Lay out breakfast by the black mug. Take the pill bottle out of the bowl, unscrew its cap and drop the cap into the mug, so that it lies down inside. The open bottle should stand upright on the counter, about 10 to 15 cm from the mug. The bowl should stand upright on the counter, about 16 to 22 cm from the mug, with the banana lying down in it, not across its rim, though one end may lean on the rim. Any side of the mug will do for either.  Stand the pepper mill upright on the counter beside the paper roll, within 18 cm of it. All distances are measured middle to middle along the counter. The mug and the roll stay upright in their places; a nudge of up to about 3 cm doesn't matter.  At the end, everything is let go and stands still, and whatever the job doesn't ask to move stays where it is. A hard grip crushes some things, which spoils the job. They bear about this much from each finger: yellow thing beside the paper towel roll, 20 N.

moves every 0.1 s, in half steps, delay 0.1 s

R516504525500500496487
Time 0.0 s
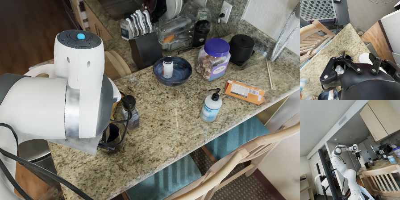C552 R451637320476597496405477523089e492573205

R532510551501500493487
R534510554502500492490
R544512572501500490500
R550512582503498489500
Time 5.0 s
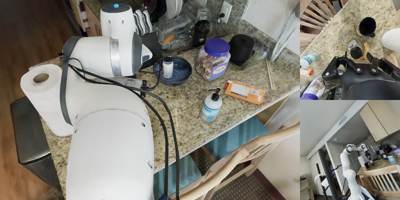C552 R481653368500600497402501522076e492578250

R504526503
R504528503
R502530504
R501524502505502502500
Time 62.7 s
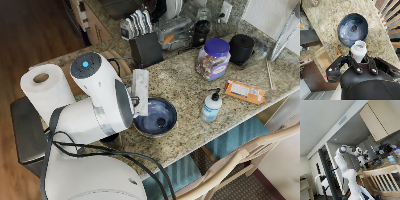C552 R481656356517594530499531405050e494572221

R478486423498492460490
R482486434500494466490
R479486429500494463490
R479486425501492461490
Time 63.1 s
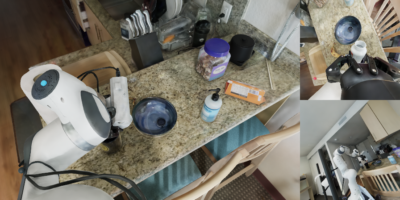C552 R475655345531590531512528405050e493572214

R483486436501494465490
R479492432502492462490
R478498430501490461490
R483500441503492464490
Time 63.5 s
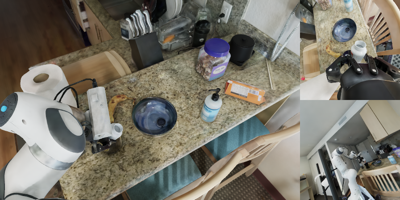C552 R470655334543584532524524406050e493573208

R482512442503492464490
R482522442504492461490
R486522453504492466490
R485536460505490463490
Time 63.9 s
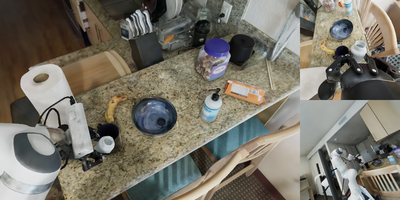C552 R465659323555576535535517408050e492573205

R486548467506490460490
R490546478506492465490
R491558487505490463490
R492562498503490464490
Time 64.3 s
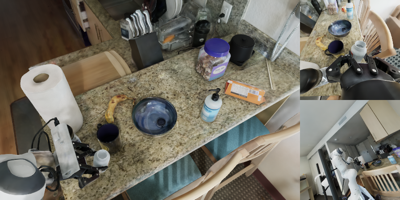C552 R463667316564566539544510411050e489573206

R492560502504492466490
R490556508503494473490
R489546513505496479490
R490536515505498484490
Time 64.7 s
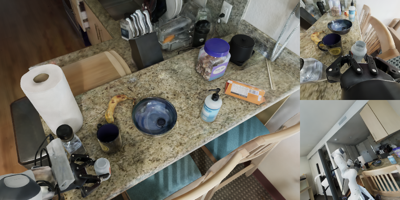C552 R463677314571556543551502414050e485573213

R491526516507500487490
R491518516506500490490
R491510516507500492490
R489508517508502493490
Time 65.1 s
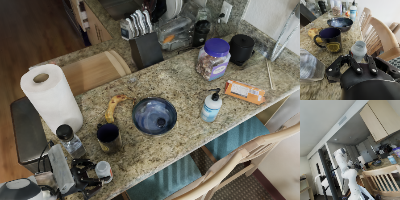C552 R463682314573552544553498415050e483573220

R489506517507502496490
R489508517508502498490
R489508517509502500490
R489508517507504501490
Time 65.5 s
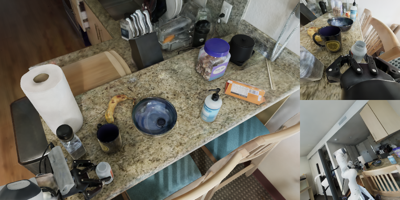C552 R463684314574550545553497415050e482573222

R488508516506504499490
R488508516504504500490
R488508516
R488508516
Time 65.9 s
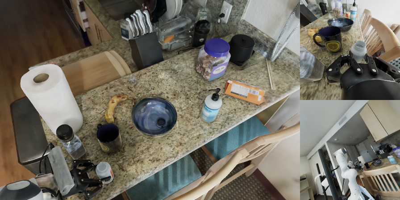C552 R463684314574550545553498415050e481573222

R488508516
R489508513
R491508512
R493508508
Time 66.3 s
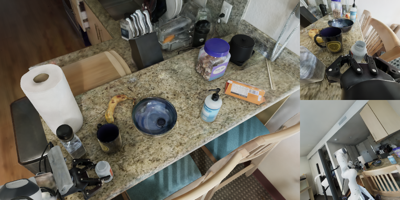C552 R463684315575548545552499415050e481573224

R496508505
R496508502
R498508501
R498508501
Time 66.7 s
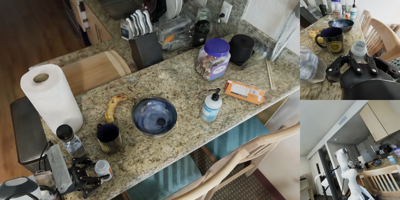C552 R462684316575548545552499414050e480573226

R497508499
R497508499501498502526
R497508499501498502526
R499508498499498503526
R500504500499498503519
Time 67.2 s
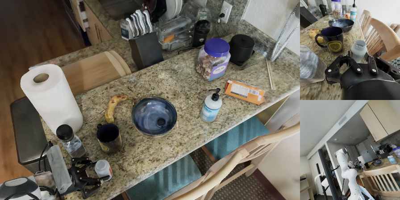C552 R462685316575548545552499414061e480573226

R502496504501498502510
R502492504
R501490502
R501490502
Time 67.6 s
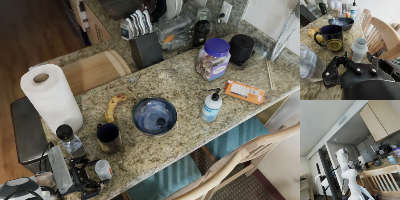C552 R462686316575549545552499414076e480573227

R502490499
R502492499
R504496498
R504500498
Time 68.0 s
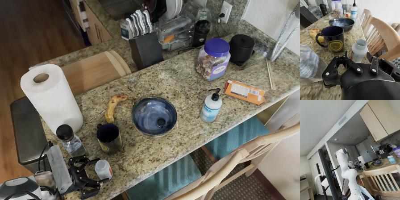C552 R461685316574549545552500415076e480573226

R505502497
R492476489
R477448483
R466414475498512513500
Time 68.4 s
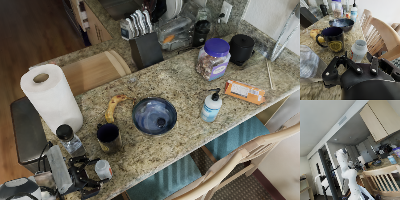C552 R461684316574549546553500415076e481573224

R459386468496524525500
R489376483496534534500
R516378500494536540500
R554418519493536538486
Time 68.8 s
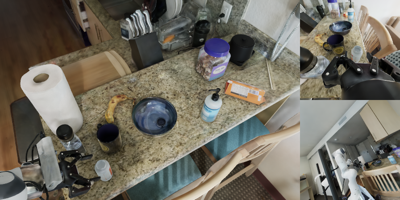C552 R457670314572557540544508411076e484573215

R575456529491534537486
R570488532490530533489
R566510537490528533500
R563520541491526534500
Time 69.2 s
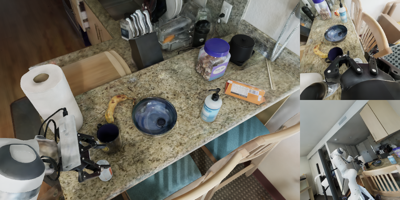C552 R469661319567569529527514405062e489573208

R553520539492524532500
R556520544492524532500
R556518549491526534500
R549518548492524532500
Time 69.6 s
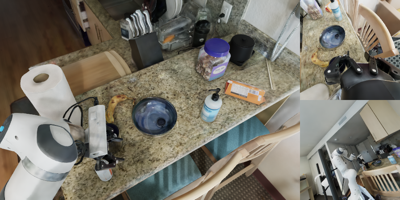C552 R480663325559578521513517402062e490573209

R548518558491524534500
R547522565491526534500
R541524566490524533500
R542526573490524533500
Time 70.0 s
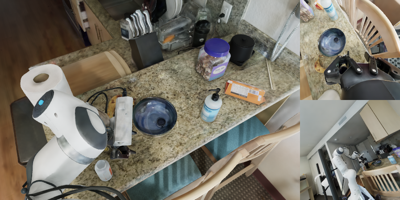C552 R489664332548586515498518402062e491572212

R542528580490524535500
R538526577490524533500
R539526584490524533500
R537528589491524534500
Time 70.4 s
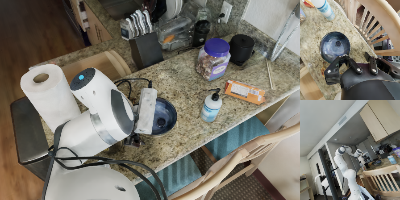C552 R497666341536593509483516403062e492572221

R531528586492522532500
R535530588490524533500
R532532587490522533500
R530532584491520530500
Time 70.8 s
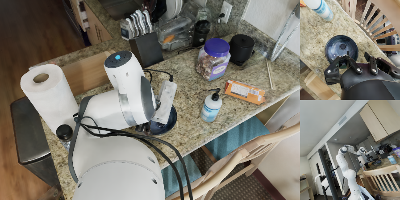C552 R504667351523597505469512406062e493573231

R519530567492514523500
R513534557491512521500
R505534547492510518500
R502534542492510518500
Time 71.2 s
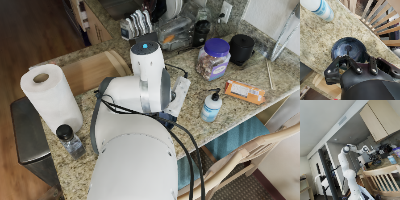C552 R510670359512599503460508409062e495575240

R502532538491508516500
R502530533492506514500
R500528530492506514500
R498528526492504514500
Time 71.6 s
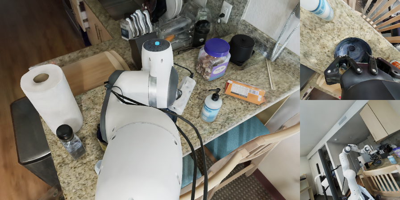C552 R512672363507600503455506411062e496576245

R497528524492504514500
R496528523491504512500
R494526519491502509500
R492522514491500509500
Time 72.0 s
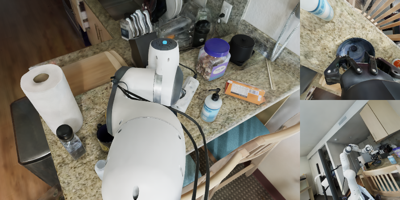C552 R513673366503600503452504412062e496577248

R489520508490498508500
R488518507490498508500
R487518505492498507500
R489518504490498508500
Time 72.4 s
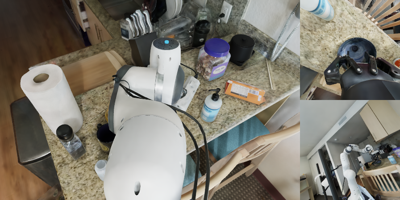C552 R513673367502600503451504413062e497578249

R490518503491498505500
R493512504492498502500
R495506503
R494500501
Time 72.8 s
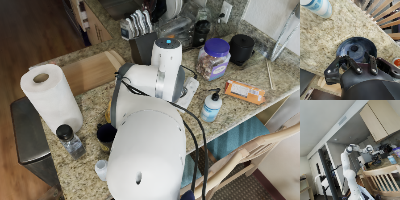C552 R513676367500600499452499412062e497579252

R496496497
R498496496
R500496496
R502498495
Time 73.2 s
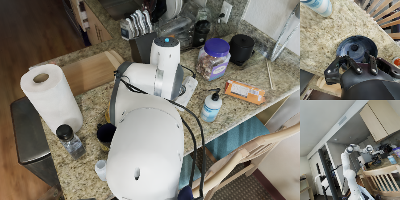C552 R512676368500600499452499412062e496579253

R502498495
R500498496
R500498496
R500498496
R500498496
R499498494
R499500494
R500502496
R500504496
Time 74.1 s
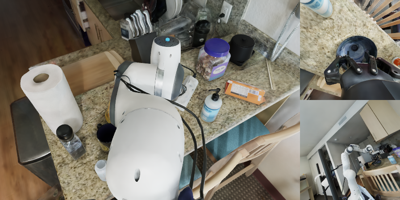C552 R512675368500600499452499412062e496579253

R500504496
hold
hold
hold
hold
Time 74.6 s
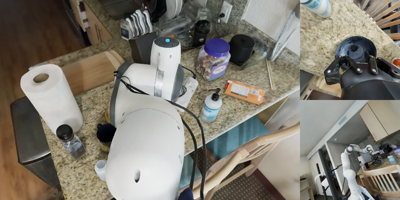C552 R512676367500600498452498412062e496579253

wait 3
R502520504
R505540504
R506556506
R508562510
R507554512
